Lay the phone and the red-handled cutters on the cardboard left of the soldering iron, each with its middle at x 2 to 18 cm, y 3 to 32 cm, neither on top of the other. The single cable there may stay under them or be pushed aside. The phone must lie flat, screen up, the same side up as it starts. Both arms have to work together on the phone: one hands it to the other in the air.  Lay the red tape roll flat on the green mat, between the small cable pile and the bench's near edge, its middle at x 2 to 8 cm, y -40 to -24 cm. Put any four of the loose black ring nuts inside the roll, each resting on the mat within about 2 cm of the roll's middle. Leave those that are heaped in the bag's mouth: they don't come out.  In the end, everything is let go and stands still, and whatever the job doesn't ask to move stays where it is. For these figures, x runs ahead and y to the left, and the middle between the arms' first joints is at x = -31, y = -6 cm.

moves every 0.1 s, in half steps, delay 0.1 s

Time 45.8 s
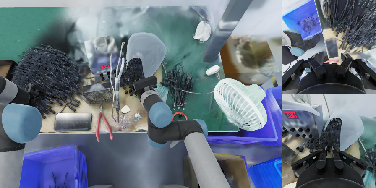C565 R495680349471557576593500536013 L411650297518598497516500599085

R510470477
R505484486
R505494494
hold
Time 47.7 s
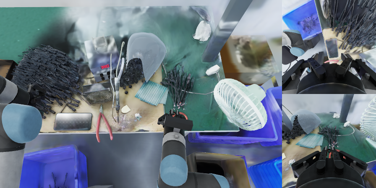C565 R537676307519557580597500476013 L411650297518598497516500599085

R515538491
R508528497
R502514500500500500514
R502508498500500500506
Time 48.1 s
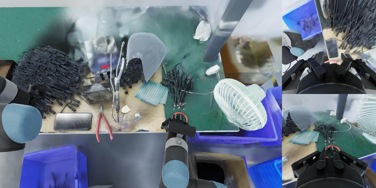C565 R539681306520557579597500476013 L411650297518598497516500599085

R500502500500500500506
hold
hold
hold
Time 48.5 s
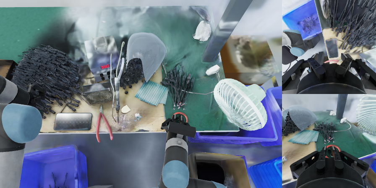C565 R539681306520557579597500476020 L411650297518598497516500599085

hold
R498480498
R496458496
R455450514500474500506
R415460530500450500506
R379480549500426500506
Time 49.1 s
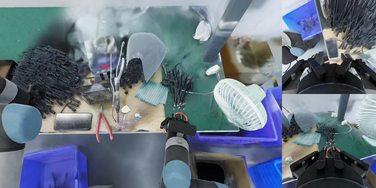C565 R532675307509558581599500489025 L411650297518598497516500599085

R373492552500422500500
R370502558502418500500
R368500556502418500500
R372502560502426500500
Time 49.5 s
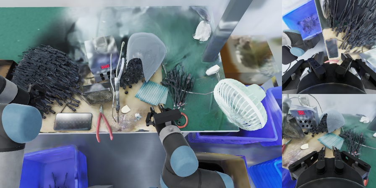C565 R509675317469557576592500538026 L411650297518598497516500599085

R374504561500432500500
R396510563500456500500
R416510560500476500500
R445508547
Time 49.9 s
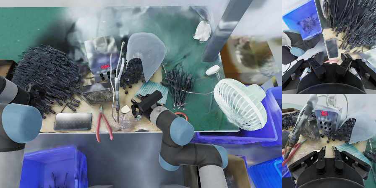C565 R491677326447558563577500564026 L411650297518598497516500599085

R461506534
R482500516
R491498507
R500496502
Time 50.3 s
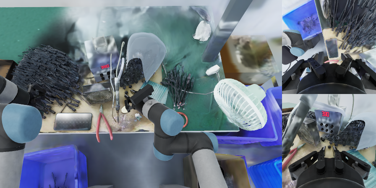C565 R485678332446558562576501565026 L411650297518598497516500599085

R500496502
R500496502
R500496502
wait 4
R493510507
R489522515
R484528521
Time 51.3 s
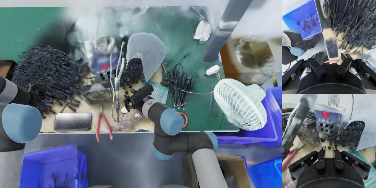C565 R484678333446557562576500565026 L411650297518598497516500599085

R482524522
R484514519
R487508515
R493502507500500500475
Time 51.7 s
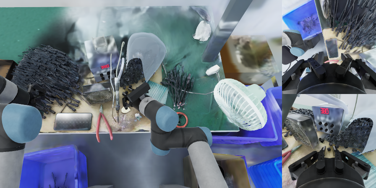C565 R481682336446557562576500565026 L411650297518598497516500599085

R496502504500500500475
R498500500500500500476
R498502500500500500491
R505488490500500500490
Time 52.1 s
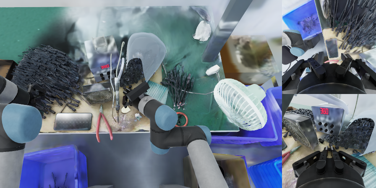C565 R481682337446557562576500565010 L411650297518598497516500599085

R514472483500500500490
R518464480
R516470481
R509482491
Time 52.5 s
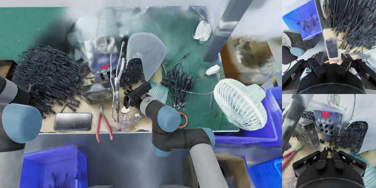C565 R483678334446557562576501565010 L411650297518598497516500599085

R505490494
hold
hold
hold
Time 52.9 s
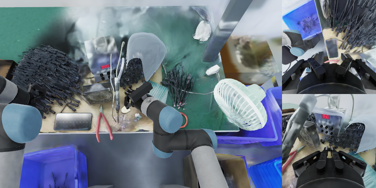C565 R483676334446557562576500565010 L411650297518598497516500599085

hold
R515498485
R531496471
R567492448500512500490
R592490434500522500490
R623490431500548500490
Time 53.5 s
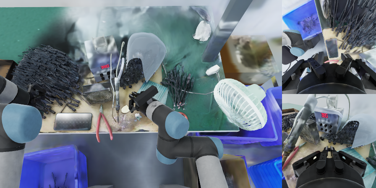C565 R491675328448557564578500563010 L411650297518598497516500599085

R636494436500564500490
R644498441500578500490
R646500443500580500490
R642498445500578500490
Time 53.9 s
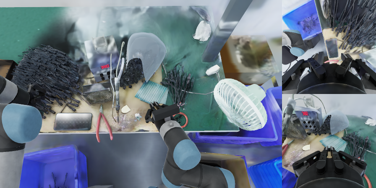C565 R515674316477557579596500528010 L411650297518598497516500599085

R638500445500576500490
R617510451500562500490
R598520457500550500490
R563534474500528500490
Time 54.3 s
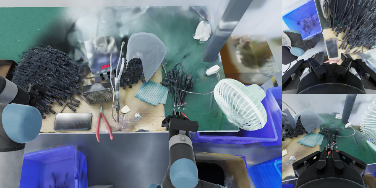C565 R538674307513557581599500484010 L411650297518598497516500599085

R538540481500512500490
R513538493
R507528495
R500516500498500500514
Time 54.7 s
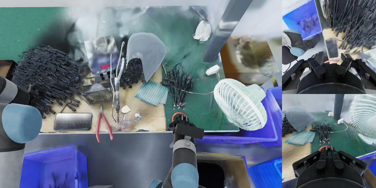C565 R545681304520557580597500476010 L411650297518598497516500599085

R502510500498502500506
R500502500500500500506
hold
hold
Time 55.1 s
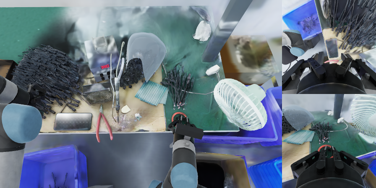C565 R545681304520557580597500476016 L411650297518598497516500599085

hold
hold
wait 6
R500484498
R500466498
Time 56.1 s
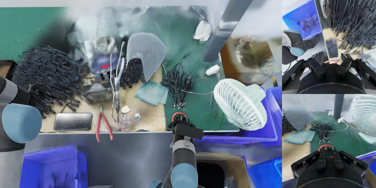C565 R545682304520557580597500476016 L411650297518598497516500599085

R494438477500502500540
R488424461500502500540
R481430444500500500540
R479446444500500500540
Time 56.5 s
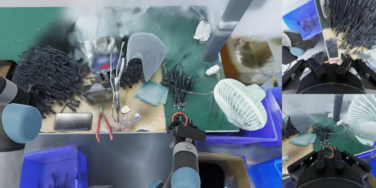C565 R543670298520558579597500476043 L411650297518598497516500599085

R484466454502500500540
R489472467502500500530
R496484484502500500517
R497488492
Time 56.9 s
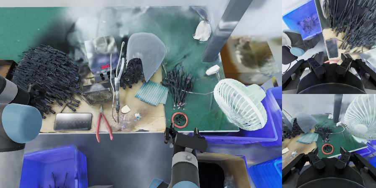C565 R541667292520558579597500476083 L411650297518598497516500599085

R498494498
R500496500
R500496500
hold
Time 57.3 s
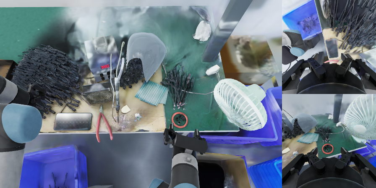C565 R541666291520557580597501476085 L411650297518598497516500599085

hold
hold
hold
hold
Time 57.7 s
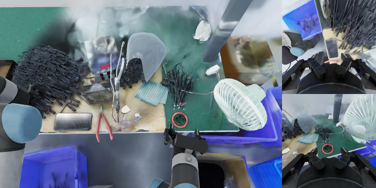C565 R541666291520557580597500475085 L411650297518598497516500599085

hold
hold
hold
hold
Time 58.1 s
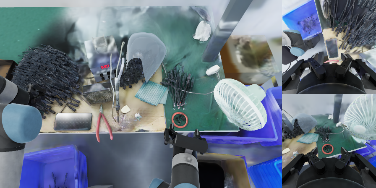C565 R541666291520557580597500475085 L411650297518598497516500599085

hold
hold
hold
hold
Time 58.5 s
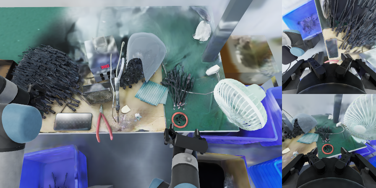C565 R541666291520557580597500475085 L411650297518598497516500599085

done
